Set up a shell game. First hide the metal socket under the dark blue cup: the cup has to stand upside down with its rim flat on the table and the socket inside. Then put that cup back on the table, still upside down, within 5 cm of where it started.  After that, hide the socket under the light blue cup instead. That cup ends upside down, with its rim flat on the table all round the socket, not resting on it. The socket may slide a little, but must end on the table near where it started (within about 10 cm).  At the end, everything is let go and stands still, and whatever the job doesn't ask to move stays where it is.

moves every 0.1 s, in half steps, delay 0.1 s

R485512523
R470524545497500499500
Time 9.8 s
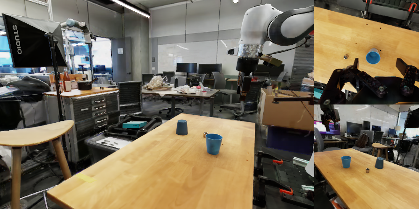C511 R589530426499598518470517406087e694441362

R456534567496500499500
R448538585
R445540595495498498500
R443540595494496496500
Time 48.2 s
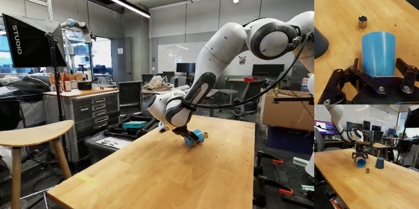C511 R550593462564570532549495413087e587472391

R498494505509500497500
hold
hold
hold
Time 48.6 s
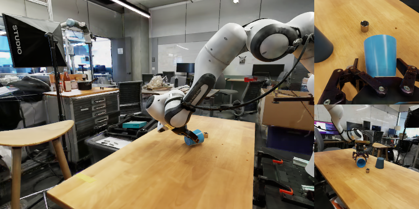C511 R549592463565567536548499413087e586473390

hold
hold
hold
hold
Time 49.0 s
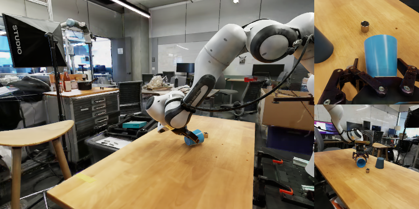C511 R550592463566566536548500413087e586473390

hold
R501500497498500501460
R501500497498500501460
R501500497498500501460
R501500497498500501460
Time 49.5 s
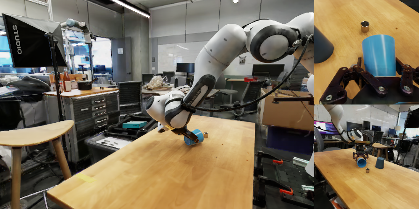C511 R550592464566566536548500412071e586473390

R501500497498500501460
R501500497498500501460
R501500497498500501460
hold
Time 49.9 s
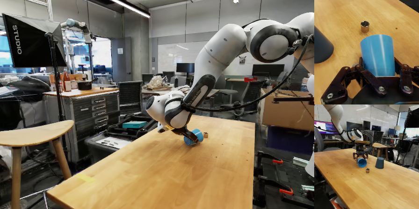C511 R550592464566566536548500412068e586472390

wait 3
R505470502490498514490
R508438505482496528490
R512426510476494539490
R521422511472492546490
R531442510469492550490
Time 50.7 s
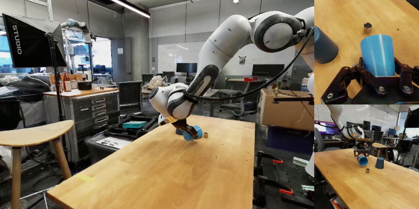C511 R549586466558575533550500413068e592464392

R536464506467490550490
R539486503467492548490
R536498500467492548490
R530502502467490548490
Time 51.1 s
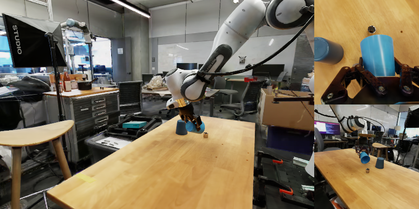C511 R552579470537590522553499415068e606449398

R527500503469490550490
R526498507469490550490
R525494510469492548490
R524492513470492547490
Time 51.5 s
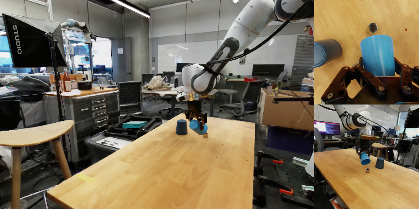C511 R556579471514599507557498418068e617443404

R523492517470492547490
R524494519472490546490
R523496521472490546490
R523496523472492544490
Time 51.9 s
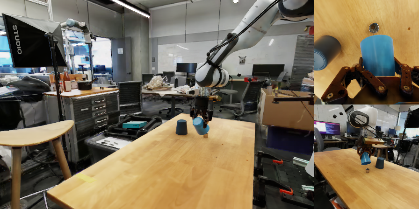C511 R559578474491599490560497420068e624440409

R524496519469492543490
R521496518468492541490
R516494522467490544490
R510494528467490544490
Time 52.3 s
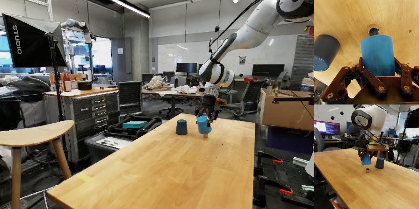C511 R564577476471592474564498423068e629440415

R508500533466492542490
R507512538466492540490
R506520538467492538490
R502544535472494534490
